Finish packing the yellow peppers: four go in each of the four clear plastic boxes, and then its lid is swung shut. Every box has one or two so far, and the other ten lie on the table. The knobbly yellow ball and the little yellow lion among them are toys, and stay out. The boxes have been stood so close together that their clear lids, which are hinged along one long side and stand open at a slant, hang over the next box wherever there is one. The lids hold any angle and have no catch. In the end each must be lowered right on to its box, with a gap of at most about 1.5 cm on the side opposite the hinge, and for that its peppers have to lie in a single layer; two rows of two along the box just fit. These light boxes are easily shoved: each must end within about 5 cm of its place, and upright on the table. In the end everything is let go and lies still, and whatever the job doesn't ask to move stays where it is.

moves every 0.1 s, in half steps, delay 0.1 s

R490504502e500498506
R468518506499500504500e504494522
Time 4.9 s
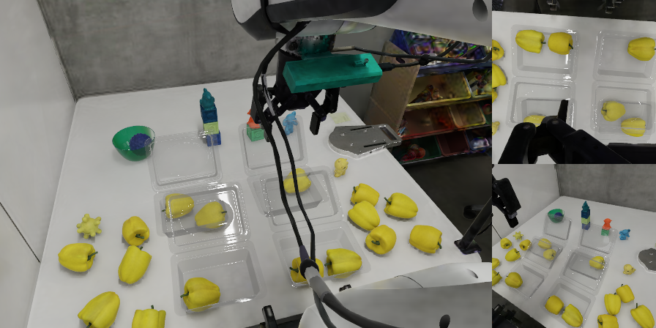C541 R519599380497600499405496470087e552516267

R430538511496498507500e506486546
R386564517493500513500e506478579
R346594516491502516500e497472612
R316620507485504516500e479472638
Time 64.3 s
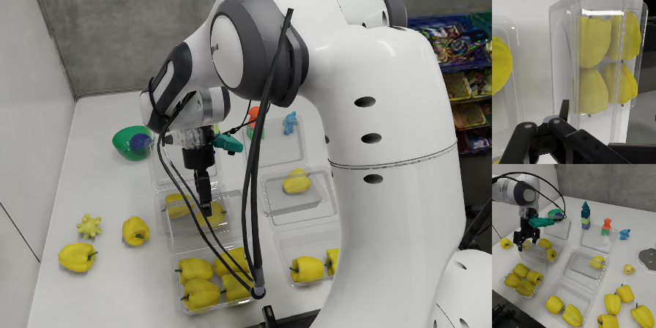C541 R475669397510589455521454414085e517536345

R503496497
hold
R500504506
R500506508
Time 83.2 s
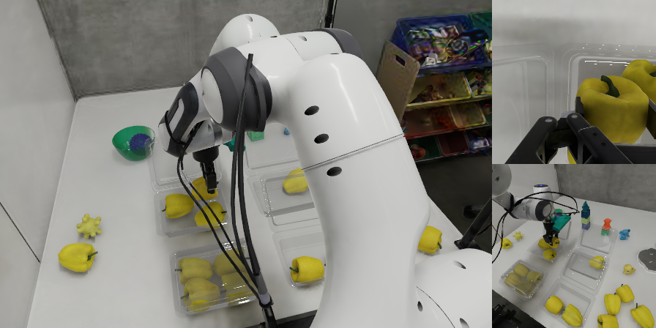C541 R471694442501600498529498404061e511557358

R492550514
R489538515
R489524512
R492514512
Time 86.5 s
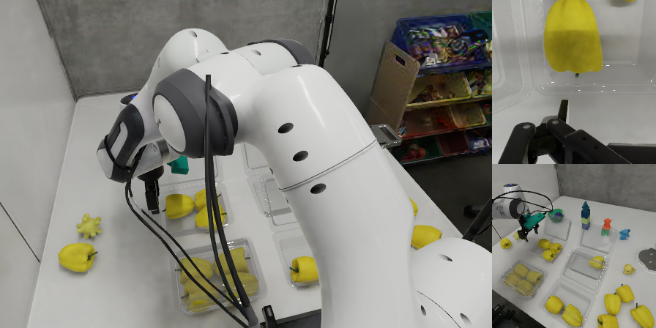C541 R432690422497600500519501402087e497557348

R454480447498514493500
R445480444498514493500
R458482454498512493500
R454484455498512493500
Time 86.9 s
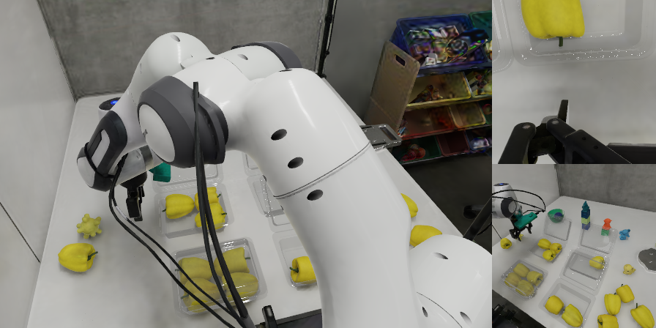C541 R422689415496600501515501401087e493557345

R451486455498514493500
R443488450498516493500
R455492461498514493500
R450496460498512493500
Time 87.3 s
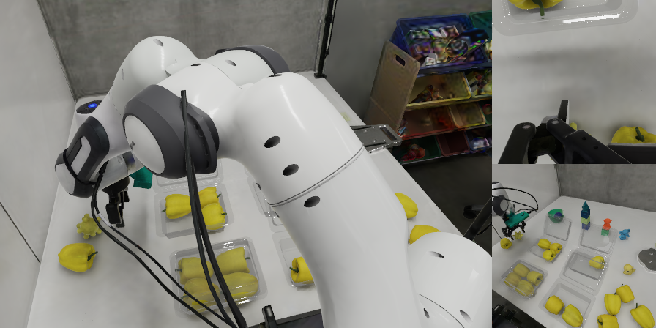C541 R413687408496600500511501401087e489557341

R446500458498514493500
R437500453498514493500
R452500464498512493500
R446500461498512493500
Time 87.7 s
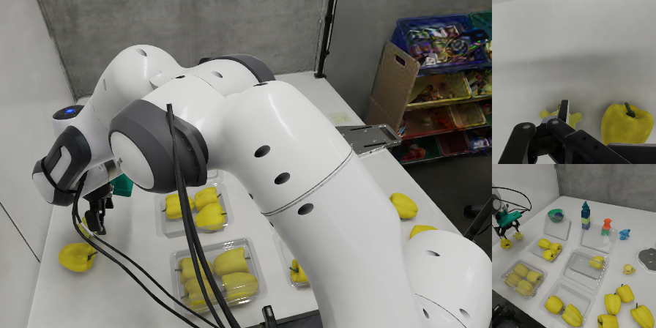C541 R403686401496600500508500400087e485560338

R446502461500514492500
R443502461501514493500
R449502464501512493500
R456502468501512493500
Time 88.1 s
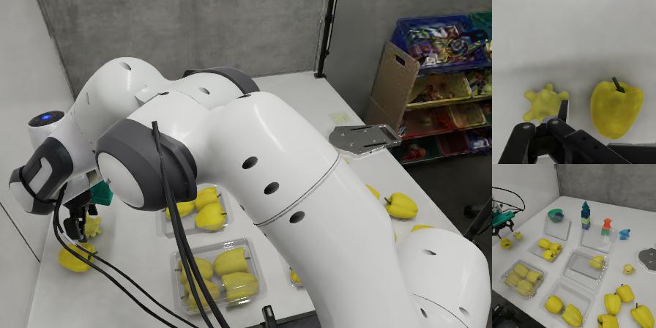C541 R394687395496600499504500400087e482563336

R465502476501510493500
R474502481501510493500
R480502487501510493500
R487502488500510492500
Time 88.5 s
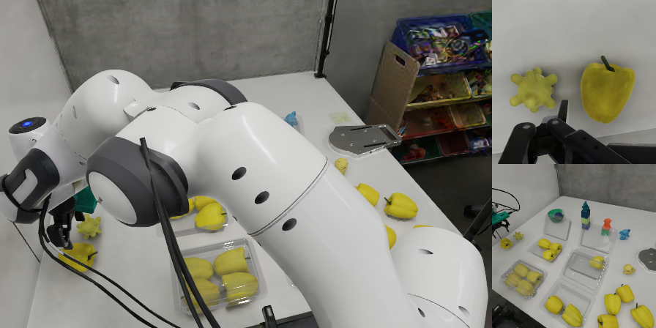C541 R388687392496600500502500400087e479566334

R488502489500508492500
R490502488500508494500
R490500488500508494500
R489500485501508493500
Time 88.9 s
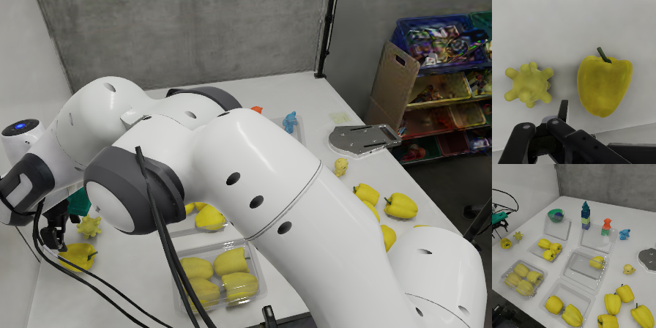C541 R386688390496600499500499400087e478568333

R494500489501506493500
R498498490501506493500
R503498494501506493500
R507498495501506493500
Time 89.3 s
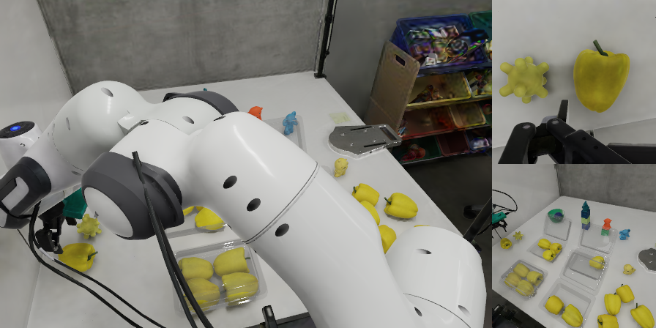C541 R384688389496600499500499400087e477569333

R508498497501506493500
R508498497500506492500
R504496496500504494500
R501498496
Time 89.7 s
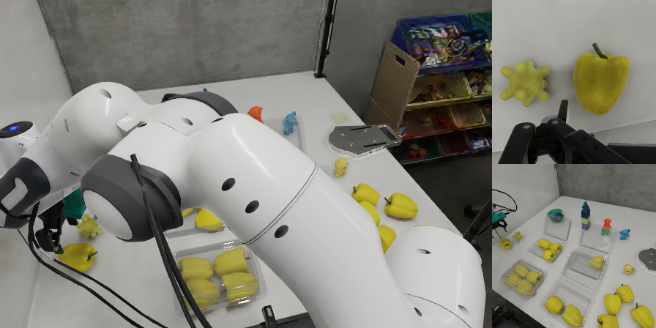C541 R385688389498600499498499400087e477569332

hold
hold
hold
hold
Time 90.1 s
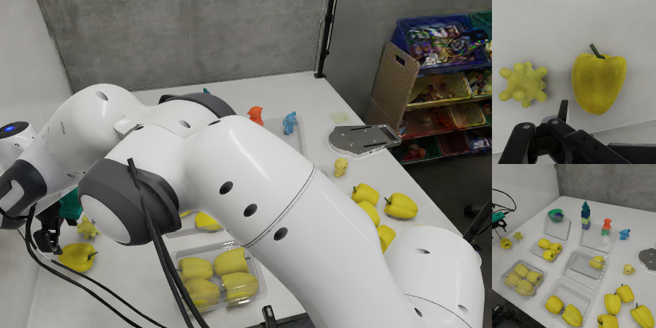C541 R385688389499600500498500400087e476570332

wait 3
R501520501500492500500
R501542501501486499500
R503570503501482499500
R502590504501480499500
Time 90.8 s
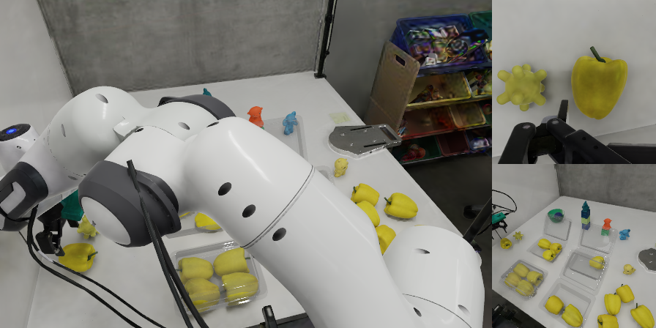C541 R386693388501600499501499400087e476573332

R496584507501484501500
R491574510503488503500
R486562512503490506500
R485548513503492506500
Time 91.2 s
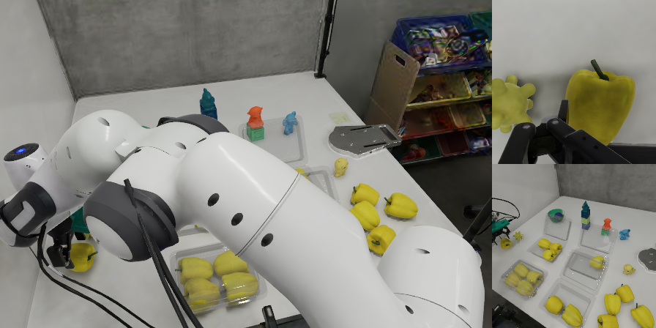C541 R387704388503600498504498400087e474580333

R485540513503492506500
R485526513503494506500
R486514512503494506500
R488506510503494506460
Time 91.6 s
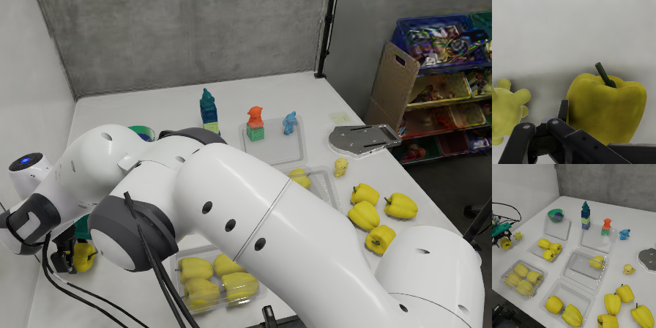C541 R387708388502600498505498400087e474585333

R491502510503494506460
R492500509503494506460
R492502509503494506460
R496502507502496504464
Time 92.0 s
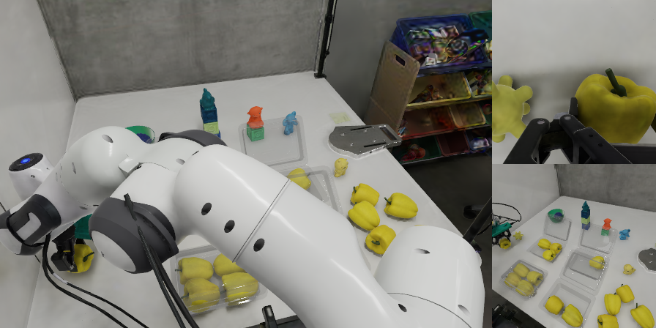C541 R386708389501600499506499400070e474586334

R499504504501496501465
R501504501501498501465
hold
hold
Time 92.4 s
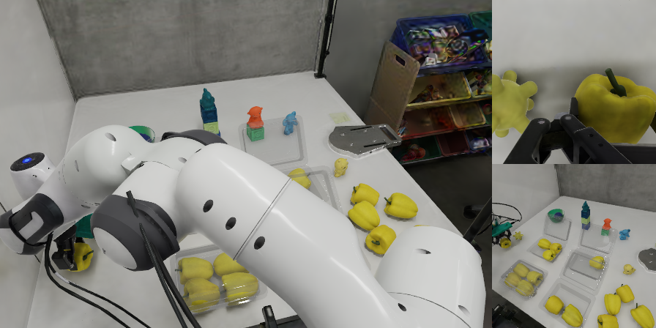C541 R385708390500600500508500400070e474586334

R503504497
R503504497
R501484490
R499466480
R499444480
R503420481
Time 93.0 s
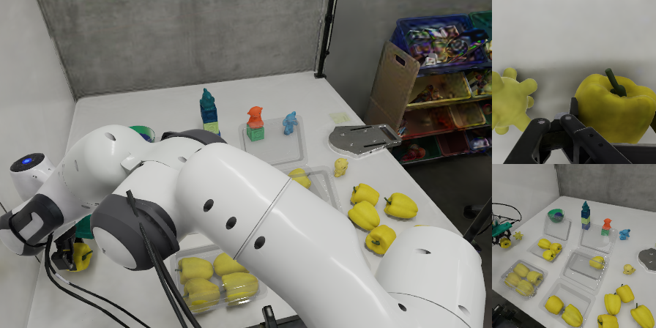C541 R385708389499600500508500400070e474584334

R512414481
R523416478498498496490
R539424476
R550430475498496496490
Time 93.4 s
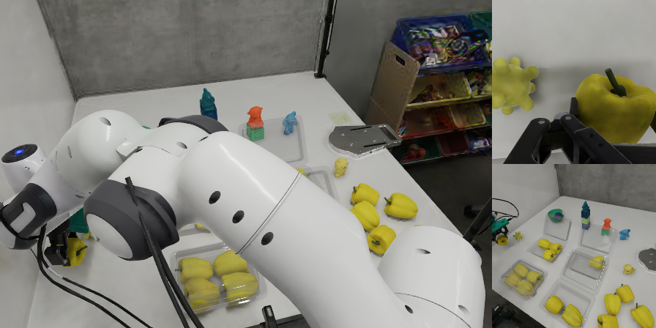C541 R385699387498600500509500400070e475576333

R574426487498494496490
R598420497500492497490
R611422512500490497490
R617428524498490496490
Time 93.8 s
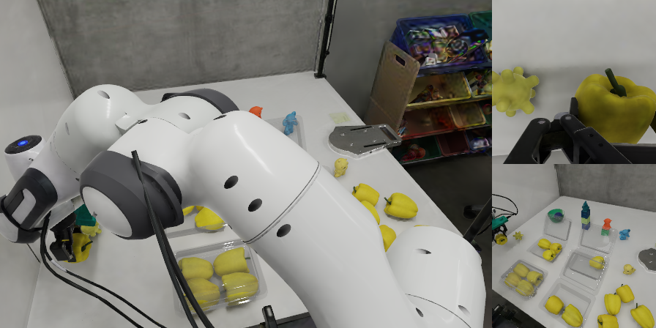C541 R393692388499600501513501401070e479565333

R616436525497492497490
R610444528499492499490
R605452531499492499490
R599456531499492499490
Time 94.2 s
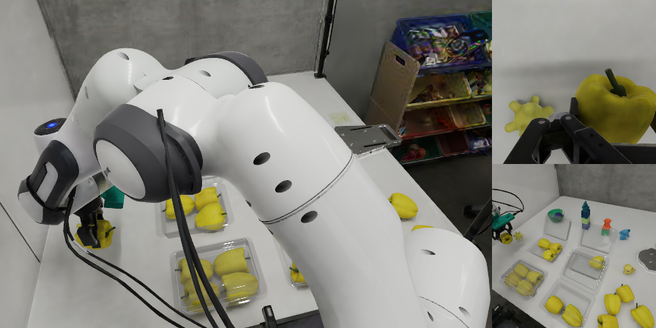C541 R408687394500600500518500402070e486555335

R596460534499492499490
R594464537499492499490
R592466539500492500490
R591468543499492501490
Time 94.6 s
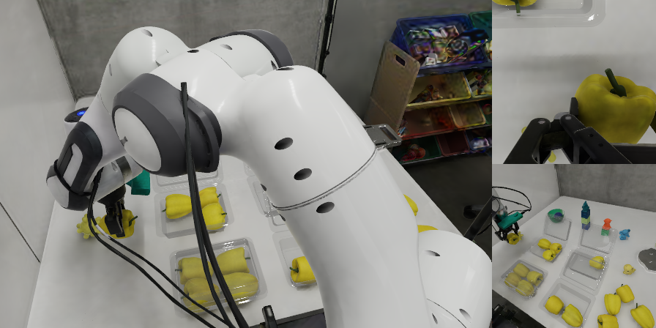C541 R421685401500600500523500403070e492549338

R590472544499492501490
R588472546499492501490
R585476546499492501490
R580480543499494501490
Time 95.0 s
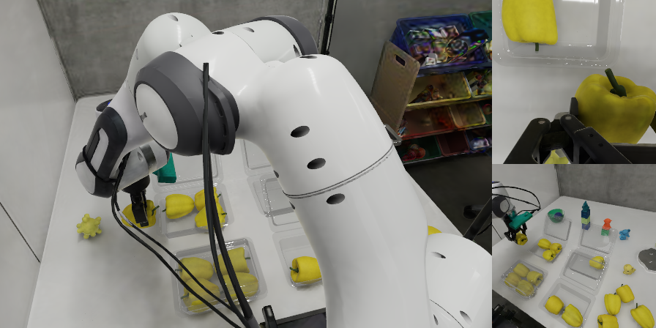C541 R434684409500600500528500404070e497547341

R570482540500494500490
R558482532
R545486525500496500490
R535488518
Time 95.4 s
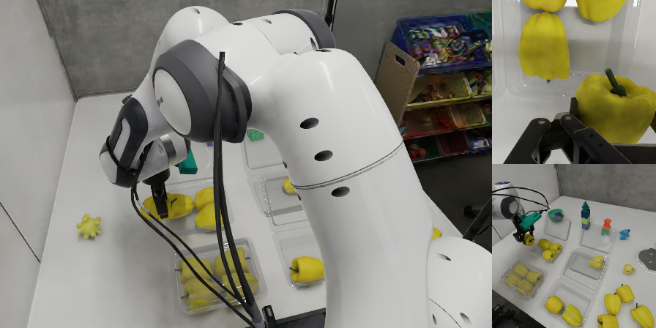C541 R443685415500600500531500405070e501546344

R529490516
R525492515499498501490
R520492513
R520494513
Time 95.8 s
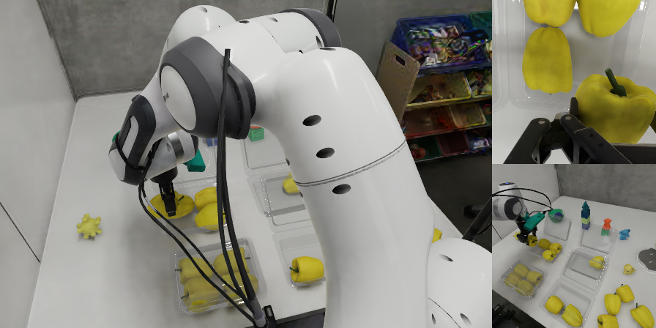C541 R447686417500600500532500405070e502546345

R518494513
R518496513500500500490
R513496512
R509496511
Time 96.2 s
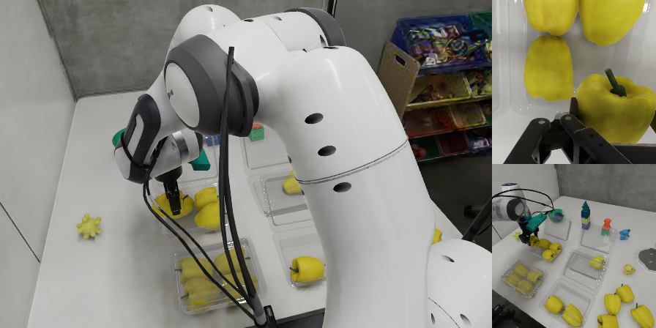C541 R449686419500600500533500406070e503546346

R506494508
R503494508
R503492508
R503492508
R503492508
R502492507
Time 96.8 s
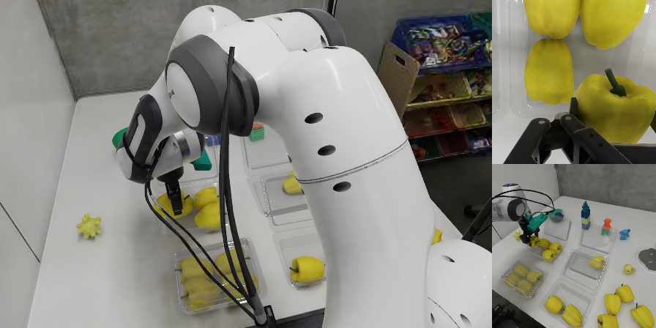C541 R450686419500600500533500406070e504546346

R499492504
R499494501
R499494499
R500496497
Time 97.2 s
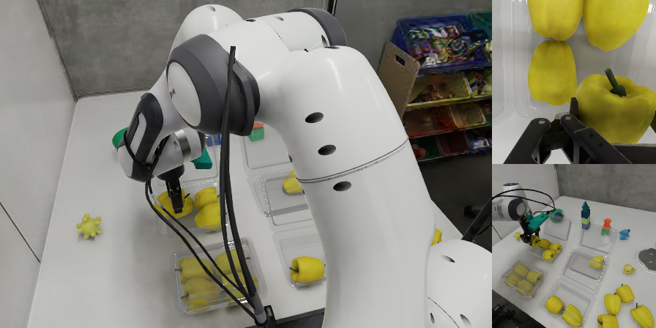C541 R450686420500600501533501406070e504546346

R501496496
R501498496
R501498496
R501498496
R501498496
R501498496
R501498496
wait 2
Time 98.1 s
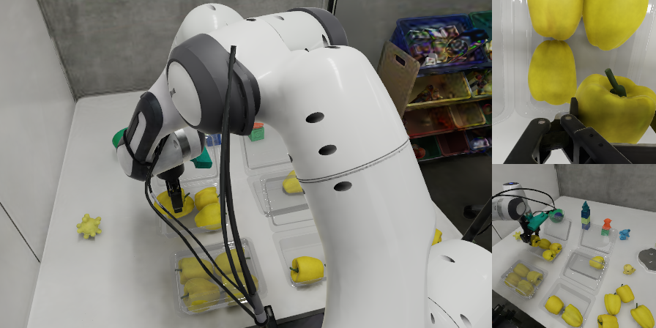C541 R450685420500600500533500406070e504546346

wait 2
R504520501500496500490
R510536504500490500490
R513564507500488500490
R512586511500488500490
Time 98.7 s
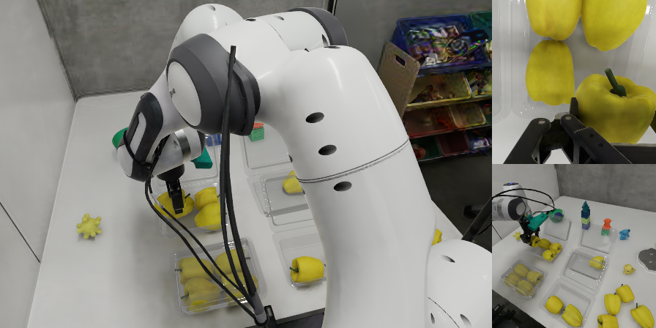C541 R451687419501600499536499407070e503547347

R508588515501492501490
R501582520503494503490
R492566523504496504490
R488556525506498505490
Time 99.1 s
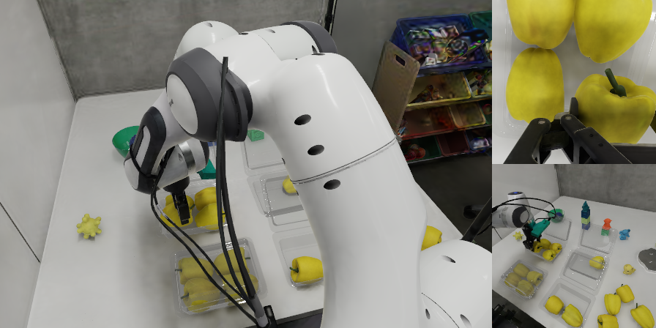C541 R453697418502600497538497408070e502552349

R488538525506498505490
R490528523504498504490
R490520520504498504514
R490516520504498504512
